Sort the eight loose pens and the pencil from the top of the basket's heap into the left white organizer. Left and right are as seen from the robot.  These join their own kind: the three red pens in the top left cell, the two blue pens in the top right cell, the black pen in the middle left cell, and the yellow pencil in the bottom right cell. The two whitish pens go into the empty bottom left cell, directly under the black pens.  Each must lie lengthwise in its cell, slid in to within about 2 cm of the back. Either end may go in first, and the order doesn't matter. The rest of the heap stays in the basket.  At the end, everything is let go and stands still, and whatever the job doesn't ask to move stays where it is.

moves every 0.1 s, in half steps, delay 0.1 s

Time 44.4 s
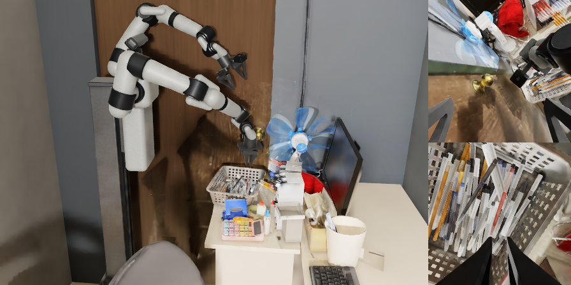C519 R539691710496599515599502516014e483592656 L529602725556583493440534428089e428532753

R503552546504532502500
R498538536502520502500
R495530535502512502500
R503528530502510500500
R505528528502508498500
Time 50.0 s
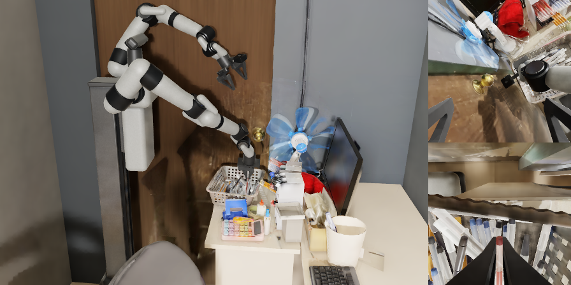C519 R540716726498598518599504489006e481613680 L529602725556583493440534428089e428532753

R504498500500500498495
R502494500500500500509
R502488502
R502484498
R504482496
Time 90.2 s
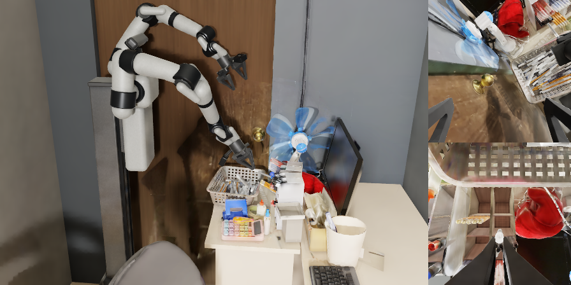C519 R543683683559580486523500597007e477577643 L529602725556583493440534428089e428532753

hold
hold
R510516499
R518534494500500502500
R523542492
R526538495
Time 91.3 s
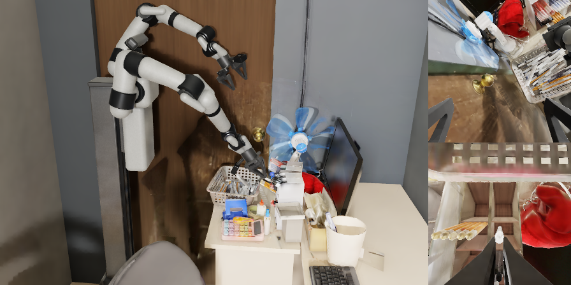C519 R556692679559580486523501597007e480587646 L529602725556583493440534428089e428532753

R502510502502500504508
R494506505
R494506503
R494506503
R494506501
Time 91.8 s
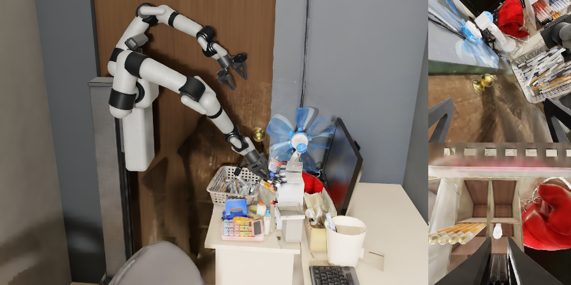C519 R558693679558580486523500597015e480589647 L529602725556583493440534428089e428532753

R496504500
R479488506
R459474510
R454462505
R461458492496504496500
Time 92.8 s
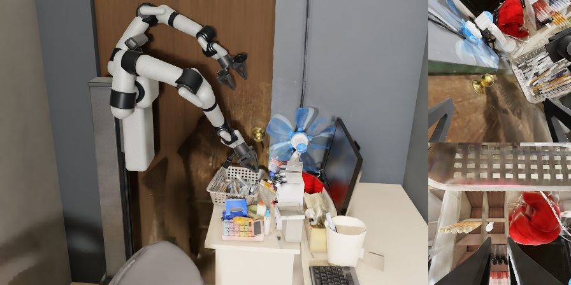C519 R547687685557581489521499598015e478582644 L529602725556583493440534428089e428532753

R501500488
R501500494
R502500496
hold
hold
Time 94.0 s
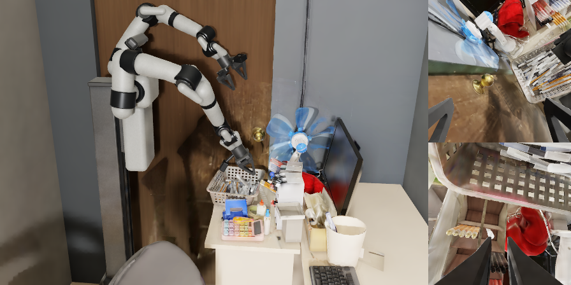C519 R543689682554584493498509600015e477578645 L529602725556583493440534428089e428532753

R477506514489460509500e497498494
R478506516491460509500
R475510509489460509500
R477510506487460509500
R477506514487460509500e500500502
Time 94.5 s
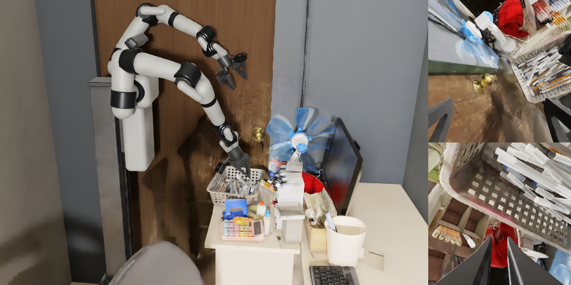C519 R537691684548588502464518592015e477577646 L529602725556583493440534428089e428532753

R475508515487460509500e502504498
R474510517491460509500
R469516507489460511500
R470516505487460511500
R479512514487460509500e505510508
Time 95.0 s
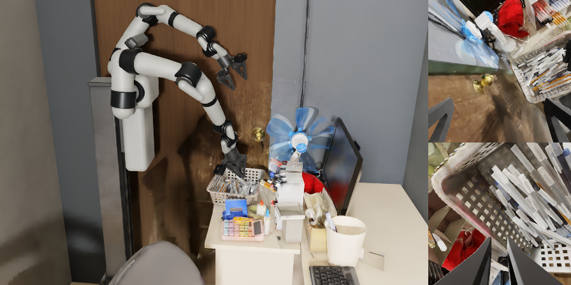C519 R531694685539592507434522572015e478577648 L529602725556583493440534428089e428532753

R479514512487460509500e506516503
R475522513489462511500
R474532503487462511500
R475536509487460511500
R483540514491470509500e511540505
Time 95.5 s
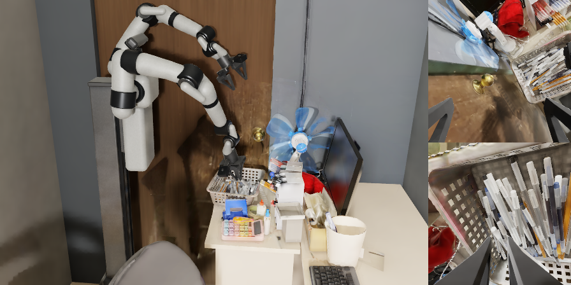C519 R527698687530595508413524543015e479580651 L529602725556583493440534428089e428532753

R491540509493480507500e509546493
R491538507497488506500
R493530495494490505500
R494522499496490504500
R491518509498490504500e503524494
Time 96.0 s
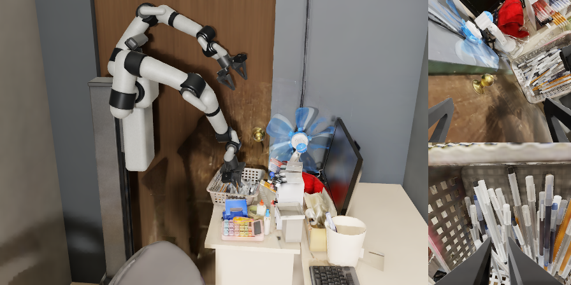C519 R527706687526596507407523530015e481588652 L529602725556583493440534428089e428532753

R492516505498492504500e501524488
R492514505
R493514495496496502500
R498514496496494502500
R496514498496494502500
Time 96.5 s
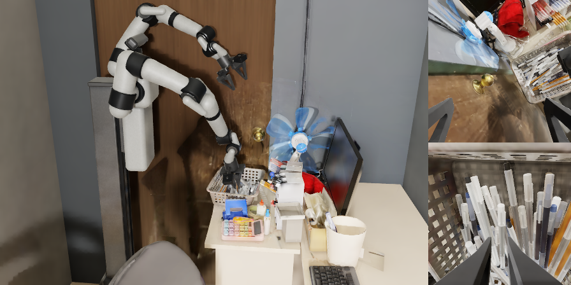C519 R526709688524597508406522525015e481592651 L529602725556583493440534428089e428532753

R492510503
R491506507e499508494
R494502503e499506494
R494502505
R496502498
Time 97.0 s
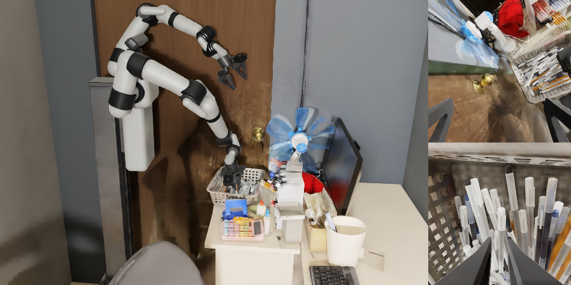C519 R526710689524597507405522523015e481594651 L529602725556583493440534428089e428532753

R496502498
R496500500
hold
hold
hold
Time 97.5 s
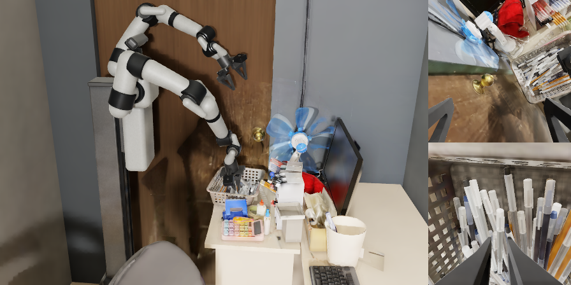C519 R526711688523597507405521522015e481594651 L529602725556583493440534428089e428532753

hold
R500508502
R504516502
R504520502
R506518503
R505518508
R505520506
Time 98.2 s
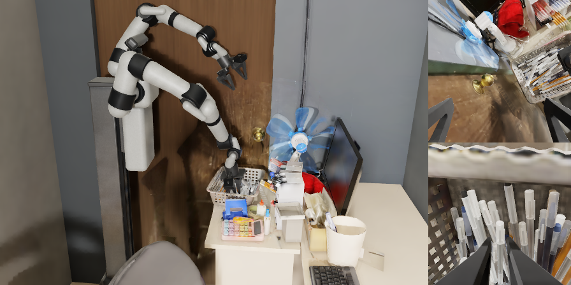C519 R526714687523597506405521523015e482597652 L529602725556583493440534428089e428532753

R504520504
R503520506
R501512506
R501504506
R503500506502500500495
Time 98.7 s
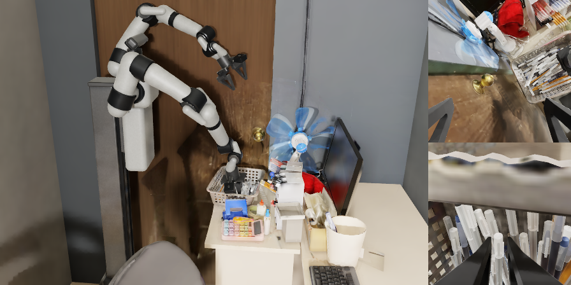C519 R527719687523597506405521523015e482601653 L529602725556583493440534428089e428532753

R503500506502500500495
R503500506502500500495
R503498506502500500495
R502498504500500500495
R502498502500500500495
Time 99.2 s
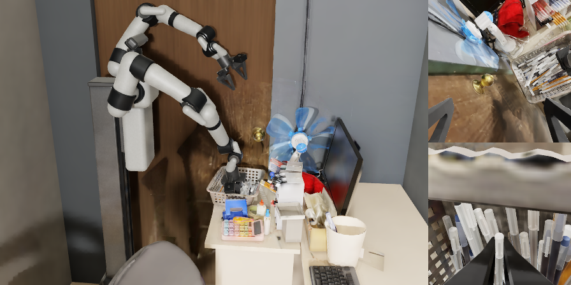C519 R527719687523597506405521524007e482601653 L529602725556583493440534428089e428532753

R500500502500500500495
R500500500500500500495
R499496494500500500509
R497492490
R492484481
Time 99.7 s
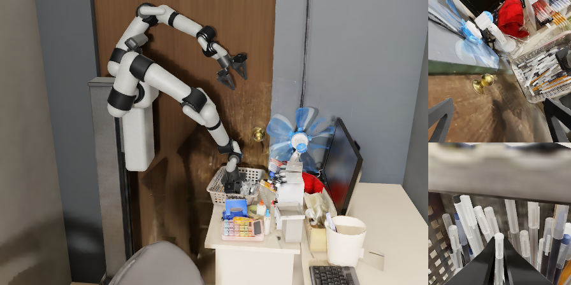C519 R527718688522597507405520523007e482601653 L529602725556583493440534428089e428532753

R491478469
R499486470
R504494483
R502500496
hold
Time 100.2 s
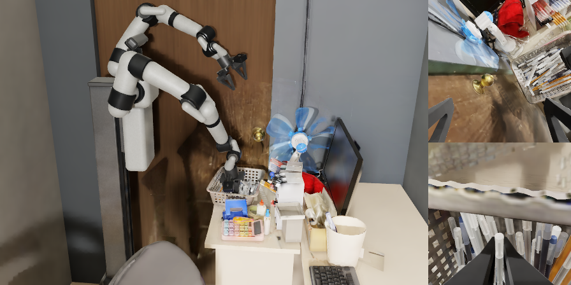C519 R525716684522597507405520523008e481597650 L529602725556583493440534428089e428532753

hold
R502486498
R500472498
R501430494502514500500
R503398490504530500500
R511402487502538498500
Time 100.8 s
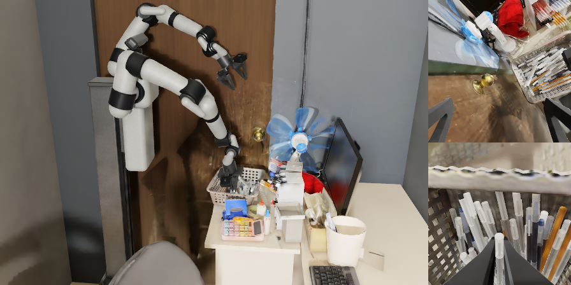C519 R523707685521598508406518529008e480591648 L529602725556583493440534428089e428532753

R510426483502538498500
R498456484504538502500
R497470486504538502500
R497476486504538502500
R497478488504536502500
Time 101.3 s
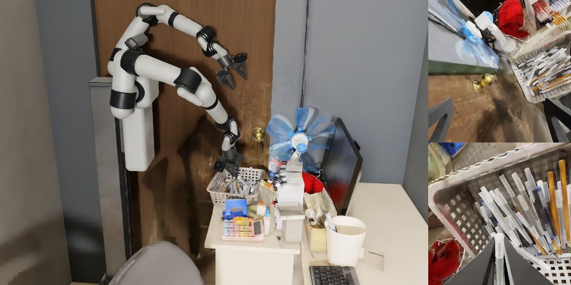C519 R523693683522597504421516559008e477580641 L529602725556583493440534428089e428532753

R497482488504538502500
R497486488504538502500
R497488490504538504500
R497490490504538504500
R497490494506538501500
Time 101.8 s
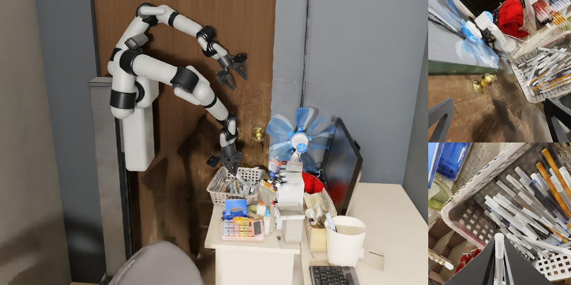C519 R522689681521598500445512583008e475579636 L529602725556583493440534428089e428532753

R493494493506536501500
R495496490506538501500
R497496490506538501500
R497494492504538502500
R497494492504538504500
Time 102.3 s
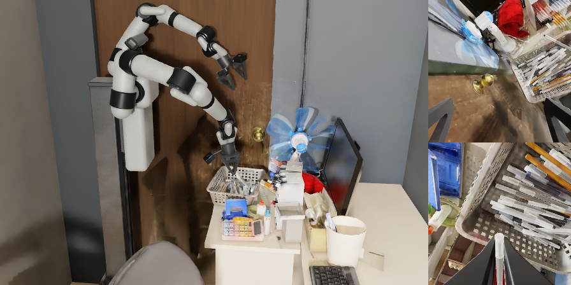C519 R521688679519598498475507597008e473578631 L529602725556583493440534428089e428532753

R499494492506538503500
R503496490506538501500
R507496487506538501500
R511496489506538501500
R537498484504530502500
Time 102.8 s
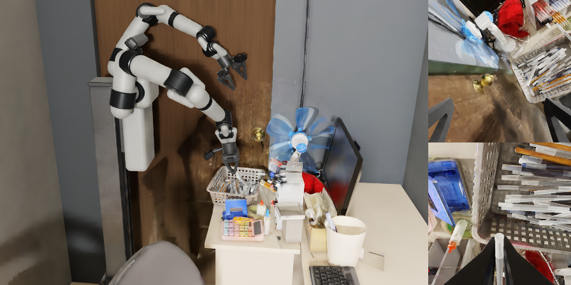C519 R522686677517599497509502600008e471579628 L529602725556583493440534428089e428532753

R558500482502520502500
R551502483500512502500
R544504494
R552506497
R571504489
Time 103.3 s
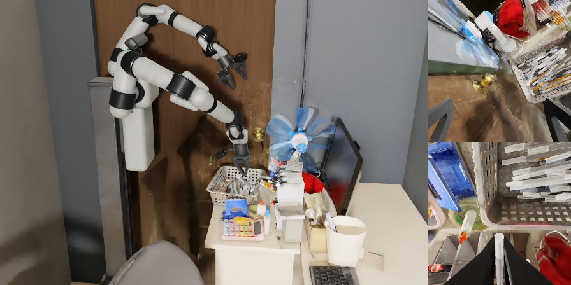C519 R534686672515599496523501597008e473582629 L529602725556583493440534428089e428532753

R544504494
R509484507501498490500
R495460511498496480500
R500446502493498473500
R511442489493500469500
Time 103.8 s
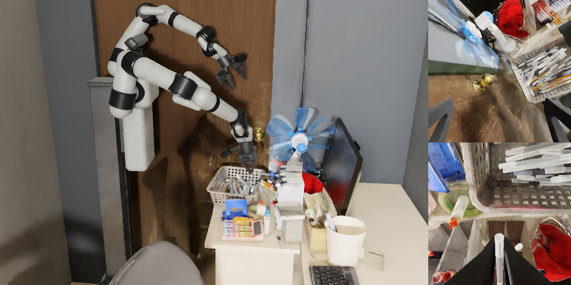C519 R540683674522597496522499598008e474582630 L529602725556583493440534428089e428532753

R509450489493500467500
R507456493493500467500
R506458495493500467500
R508458495491500467500
R508472495494500479500
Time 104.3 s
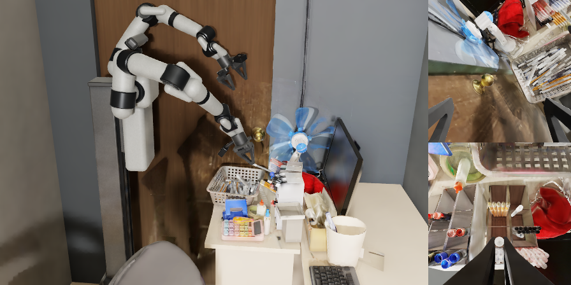C519 R541672672549587489523499597008e468574626 L529602725556583493440534428089e428532753

R506488497497498492500
R506494495
R504496496
R504496496
R504498496
R502498498
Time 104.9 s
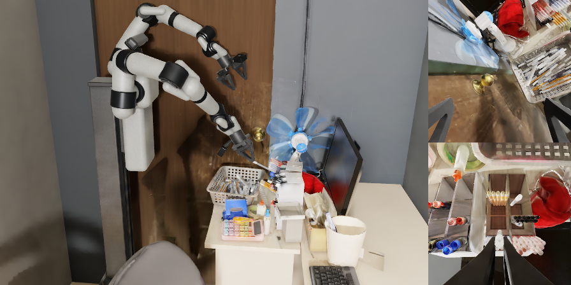C519 R541670673554583488522500598008e467572626 L529602725556583493440534428089e428532753

hold
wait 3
R480504504500502498500
R461510512499502494500
R454520519499500494500
R460524522497500494500
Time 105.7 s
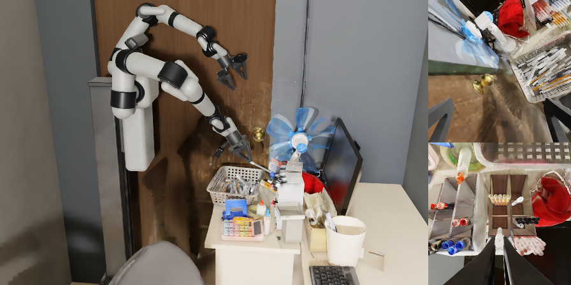C519 R537671673557581487523500597008e466572626 L529602725556583493440534428089e428532753

R478534522
R488550525500500498500
R496548539502498498500
R502542538500500498500
R505528550500498498500
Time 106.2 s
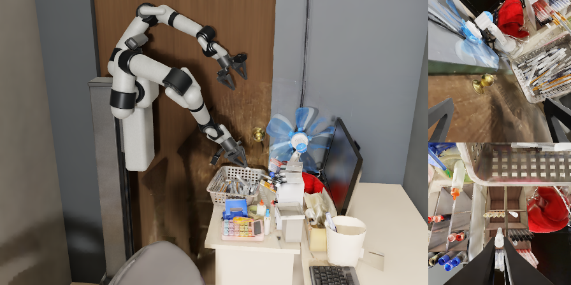C519 R535679677561578485524500597008e470579628 L529602725556583493440534428089e428532753

R506520558
R515516549
R526516542
R534520519
R533524507
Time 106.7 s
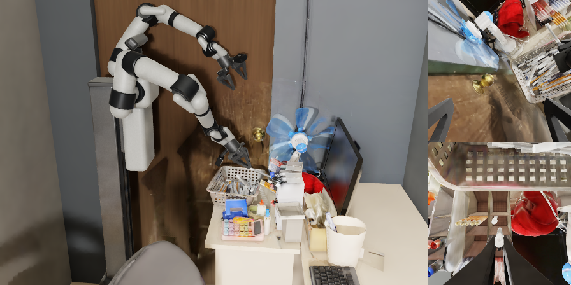C519 R540684686562577485523500597008e476585634 L529602725556583493440534428089e428532753

R536524500503500506500
R536522502505500506500
R536522502505500506500
R532528503503500506500
R532528503
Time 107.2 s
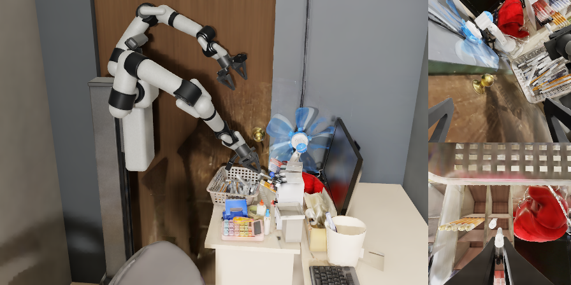C519 R551688683560578484524501597008e478591637 L529602725556583493440534428089e428532753

R531526507504498504500
R533526507504498504500
R537524504
R519516510502498504514
R501510514502498504506
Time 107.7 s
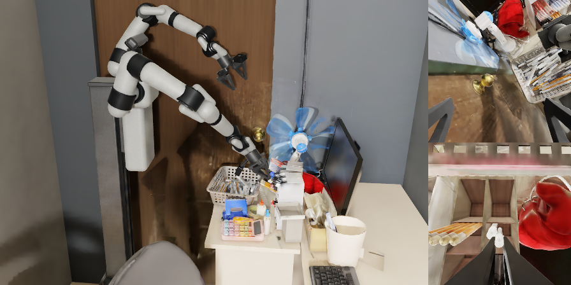C519 R560693681559579485524501597010e480596641 L529602725556583493440534428089e428532753

R493508511
R493508509
R493508509
R493508509
R493506509
R475492513
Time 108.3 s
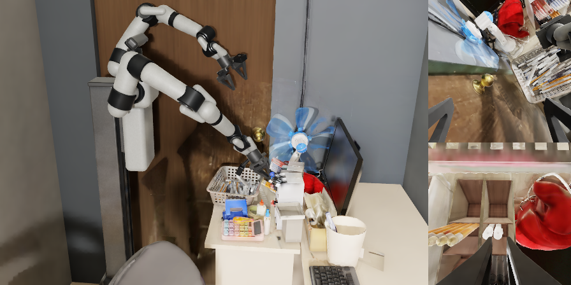C519 R561694681559580485523501597014e480596641 L529602725556583493440534428089e428532753

R457476514
R452462507
R465452495500504496500
R484468485498506496500
R501486486e498482500
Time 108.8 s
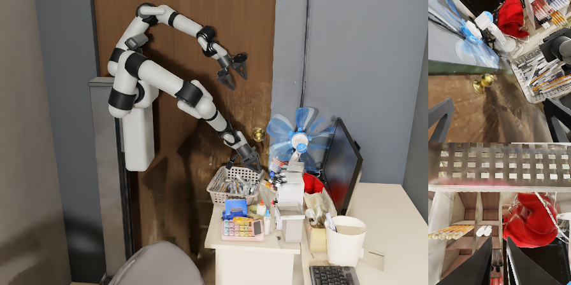C519 R550689687558581489521499598014e478591638 L529602725556583493440534428089e428532753

R505494489
R507492489
R506490499
R506490499
R506494499
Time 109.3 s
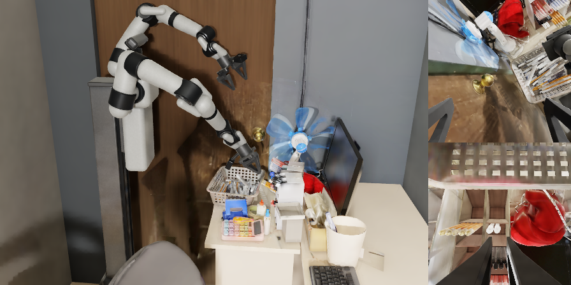C519 R550688684557581486523501597014e478590638 L529602725556583493440534428089e428532753

R504496500
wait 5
R486504499495486507500
R474506497491472513500
R469506491487466515500
R471506493485466514500
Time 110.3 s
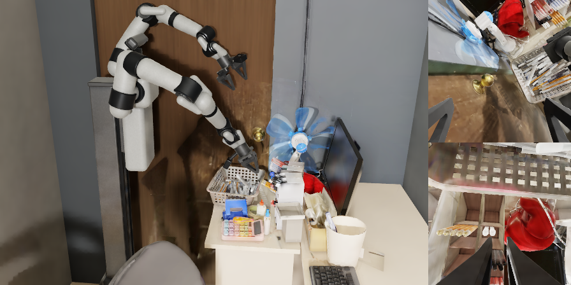C519 R546689686554583490511504599014e478587638 L529602725556583493440534428089e428532753

R471506491485466514500
R469506491485466516500
R471506491487468515500
R473504491487468513500
R471506493485466514500
